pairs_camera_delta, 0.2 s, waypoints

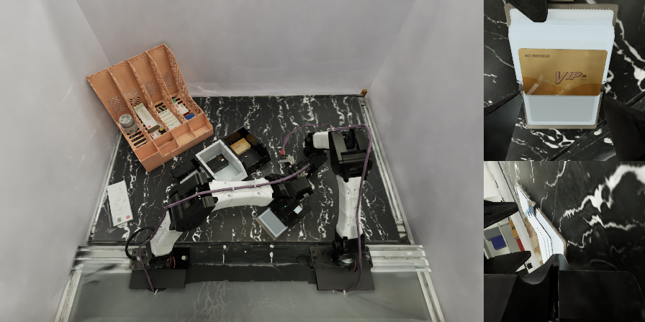R 189 134 1022, -69 69 19, 41 17 89, 0. L 142 186 960, 28 29 91, 65 64 -40, 92. Camera 962, -2 -51 -86

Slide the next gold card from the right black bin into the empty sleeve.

R: position x=+2 y=+1 z=+6 rotation rx=+1.7 ry=-0.3 rz=-1.0 | L: position x=+2 y=+1 z=+3 rotation rx=+0.6 ry=+0.5 rz=-0.2
